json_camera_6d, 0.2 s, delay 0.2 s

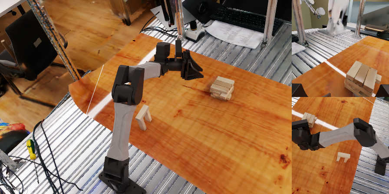R 244 -106 1277, 100 4 -4, -5 70 -71, 42. Camera 1002, -19 -64 -74
{"arm": {"position": [0.244, -0.106, 1.277], "rotation": [0.001, -0.716, -0.698, -0.053, 0.697, -0.715], "gripper": 0.042}}

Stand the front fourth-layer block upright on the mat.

{"arm": {"position": [0.270, -0.104, 1.277], "rotation": [-0.089, -0.661, -0.745, -0.232, 0.741, -0.630], "gripper": 0.042}}
